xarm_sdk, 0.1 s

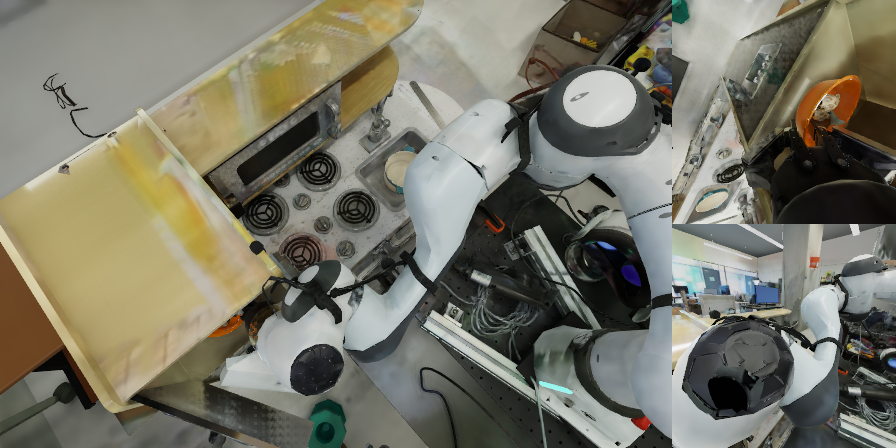R 484 418 211, 54 16 -83, 64 57 52, 26. Camera 306 333 973, 25 -20 -95, -63 -78 0
arm.set_servo_cartesian([484.5, 417.7, 211.4, 148.0, 11.9, 124.6])
arm.set_gripper_position(254)

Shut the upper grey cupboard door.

arm.set_servo_cartesian([477.0, 416.5, 224.0, 148.1, 12.1, 124.8])
arm.set_gripper_position(251)
